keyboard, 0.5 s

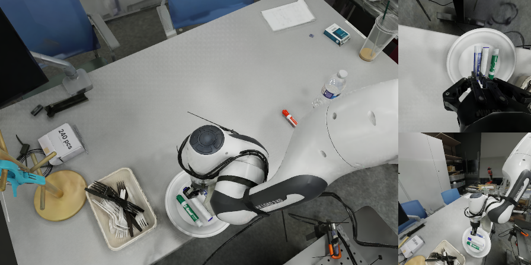R 11 874 264, -1 100 0, -76 -1 -65, 17. Camera 934, 0 89 47, 100 0 0

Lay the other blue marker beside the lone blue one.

> a1 x17
